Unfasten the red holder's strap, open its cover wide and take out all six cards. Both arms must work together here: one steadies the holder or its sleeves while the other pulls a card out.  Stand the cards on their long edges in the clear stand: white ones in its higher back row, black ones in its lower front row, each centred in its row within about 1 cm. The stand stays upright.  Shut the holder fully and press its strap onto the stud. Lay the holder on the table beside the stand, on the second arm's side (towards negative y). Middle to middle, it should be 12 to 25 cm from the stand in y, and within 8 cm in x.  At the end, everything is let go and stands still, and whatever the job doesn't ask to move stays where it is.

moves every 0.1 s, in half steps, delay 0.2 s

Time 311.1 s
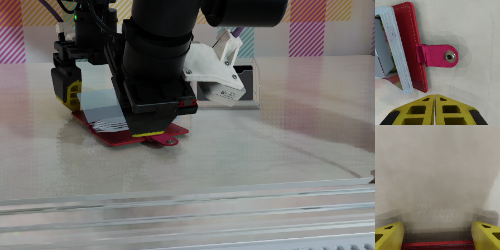C517 R467552424500600509585495552061 L486538379482586548533551421000

R510500483494496497500
R510500483495496495500
R510500487494496497500
R508500489496496497500
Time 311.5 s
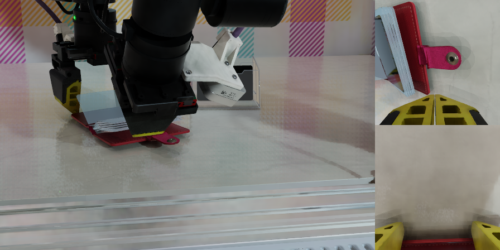C517 R467552423500600507585496553061 L486538379482586548533551421000

R508500489
R508500489
R507500493
R506500497
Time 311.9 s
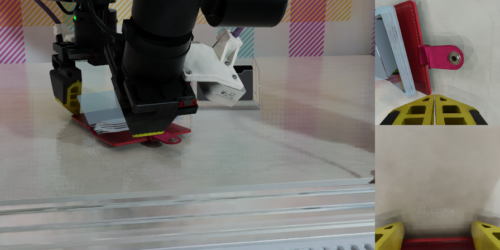C517 R468552422501600507584496554061 L486538379482586548533551421000

R505500497
R504500499
hold
hold
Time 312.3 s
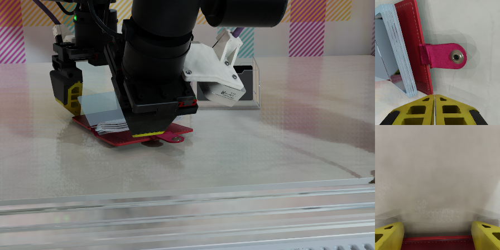C517 R468552422501600506583496555061 L486538379482586548533551421000

L501500508502490502500
L502502516504480503500
L503502523505472505500
L500506528505466507500
L491512521505472511500
L483512518503480510500
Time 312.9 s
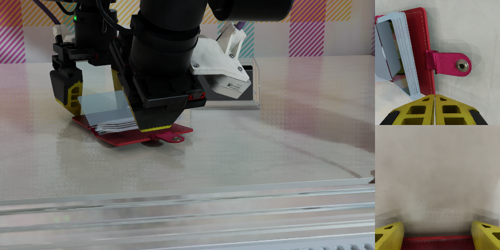C517 R468552422501600506583496555061 L489538382481586547541551424000

L483510518503488510500
L485508522503492510500
L486510524503494510500
L489510523503496510500
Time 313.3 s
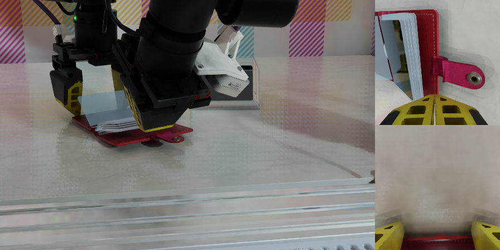C517 R468552422501600506583496555061 L488538383477586546545551427000

L491510521503498510500
L494510517503500510500
L498510514503500508500
L498510512503500508500
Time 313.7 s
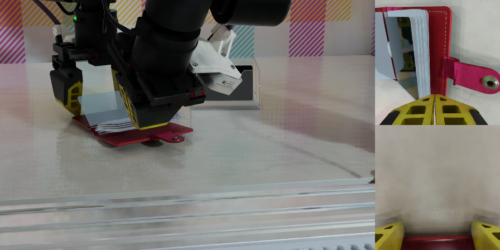C517 R468552422501600506583496555061 L486538385476586545547551428000

L498510512503500508500
L498510512503500508500
L500506512503500508500
L501502510503500505500
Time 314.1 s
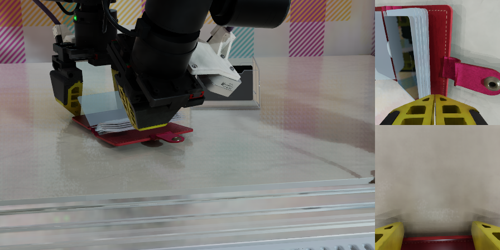C517 R468552422501600506583496555061 L486539385474585545546552428000

L501496508
L497498504
hold
hold
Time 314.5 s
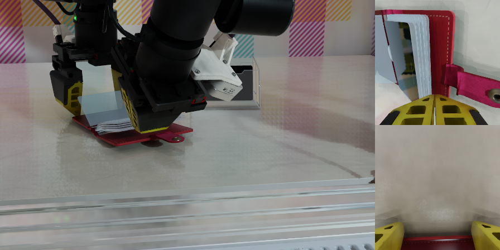C517 R468552422501600506583496555061 L486540387473584547545554429000

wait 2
L496500499
L495498503
L495498503
L496498501
L496498499
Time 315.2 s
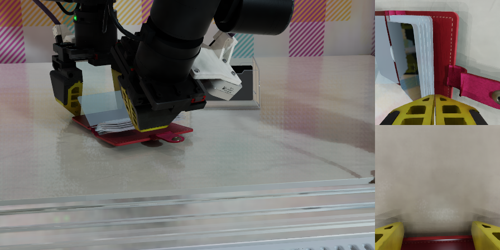C517 R468552422501600506583496555061 L486539387473584547545554429000

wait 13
L501498496
L503496490
L503496490
L503494492
L501494494
L501496496
L500496498
L501496496
L501496496
L501496496
L501496496
L501496496
L500496498
L500496498
L502496498
L504496499
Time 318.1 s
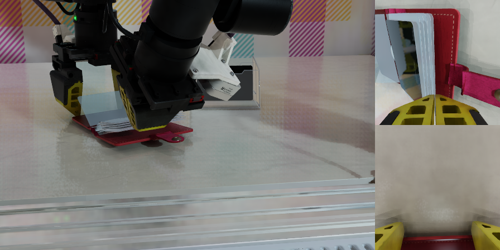C517 R468552422501600506583496555061 L486539387472584546544554428000

L506496501
L508498501
L508498501
L508498501
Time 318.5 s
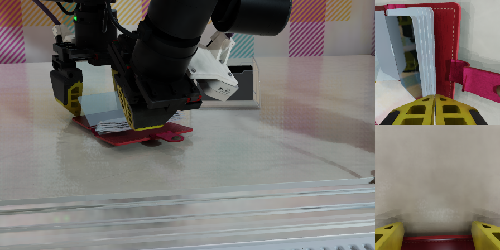C517 R468552422501600506583496555061 L485539387471584546543554428000

L508498501
L508500501
L506500503
L506500503
L506500503
L506500501
L506500503
L506500503
L506500503
L506500501
hold
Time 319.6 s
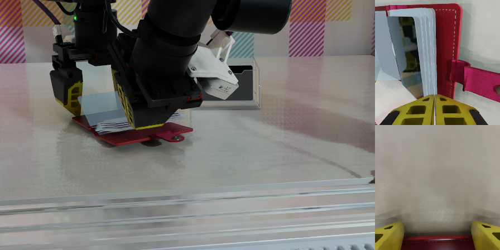C517 R468552422501600506583496555061 L485539387472584546544554428000

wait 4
L498502500
L498504502
hold
hold
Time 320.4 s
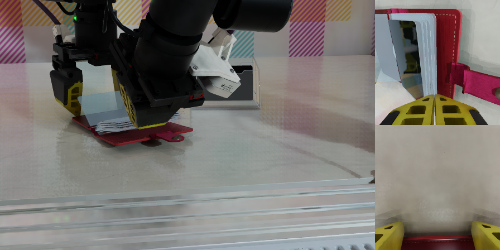C517 R468552422501600506583496555061 L486539387473584547545554429000

hold
L496502497
L496502497
L496502497
L496502497
L496502497
L496502497
L496502499
L496502499
L496502497
L496502497
L496502497
L496502499
L496502497
L496502497
L496502497
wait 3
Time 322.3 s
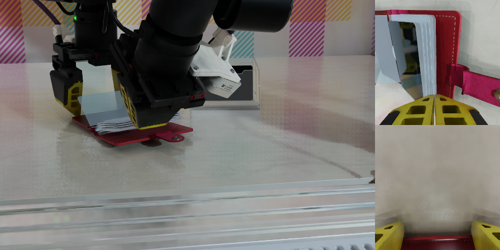C517 R468552422501600506583496555061 L486539387473584547545554429000

hold
L497500504
L495500507
L495500509
L494500513
L492498515
L491500519
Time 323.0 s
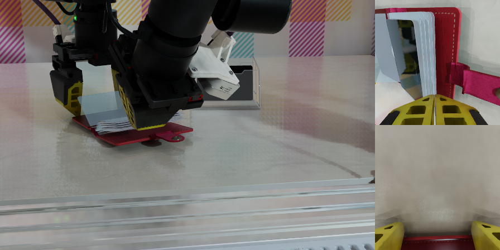C517 R468552422501600506583496555061 L486539387472584546544554428000

L489500521
L489500523
L486500526
L484498530506498503500
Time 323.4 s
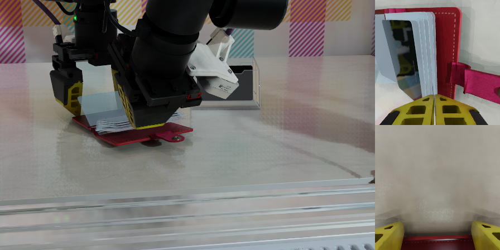C517 R468552422501600506583496555061 L485539387474585545544552427000

L484498530508496503500
L484498528510496503500
L484498530510496503500
L484498530510496503500
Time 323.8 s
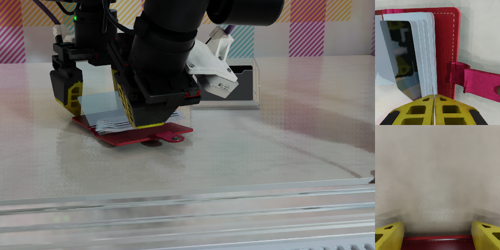C517 R468552422501600506583496555061 L485539387475587543544550425000

L484498530510496503500
L484498530512496504500
L484498528512496504500
L484498530512494504500
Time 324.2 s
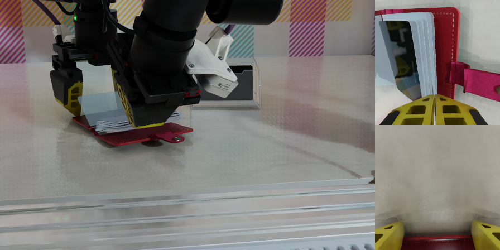C517 R468552422501600506583496555061 L485539387475587543544550425000

L484498530511494506500
L484498530511494506500
L489498521511494506500
L494498513511494506500
L497498510511494506500
L499496506511494506500
L502496502511496506500
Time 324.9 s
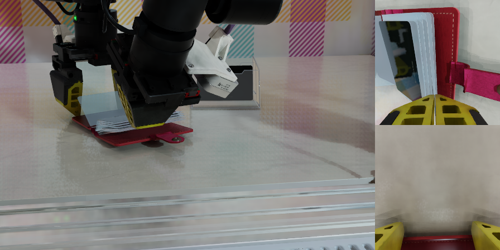C517 R468552422501600506583496555061 L485539387476587543544550425000

L504496499509496505500
L505498497507496507500
L503498496505496507500
L505498497505496507500
